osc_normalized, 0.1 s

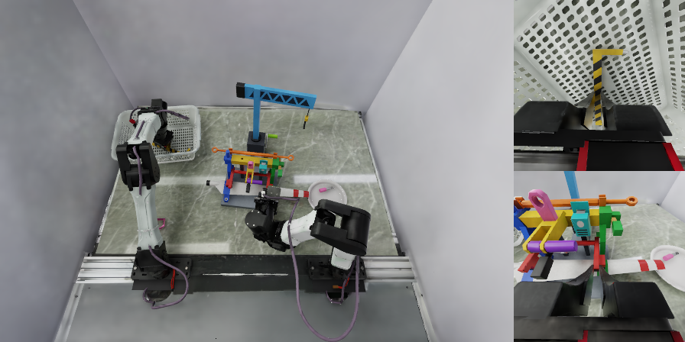R 260 -63 97, 99 -13 -9, -13 -99 -3, 12. L 512 381 24, 17 34 -93, 92 -38 3, 13. Camera -150 -2 952, 50 -2 -86, 0 -100 2

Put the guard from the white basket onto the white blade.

[0.000, 0.000, -0.002, 0.000, 0.000, 0.000, 0.88, 0.000, 0.000, 0.000, 0.000, 0.000, 0.000, 1.00]
